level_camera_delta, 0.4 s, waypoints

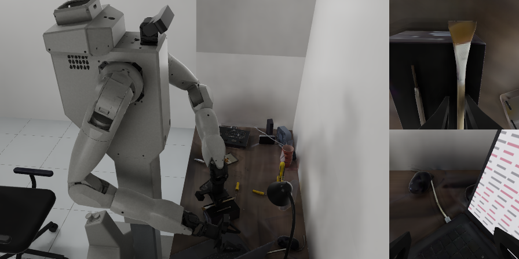R 174 1219 981, 93 35 -10, -11 0 -99, 89. L 104 1261 1226, 0 100 1, -41 -1 91, 16. Base. Camera 1334, 0 56 83, 100 0 0

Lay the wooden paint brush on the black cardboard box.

R500500500 L474432499498500500502 B500500500
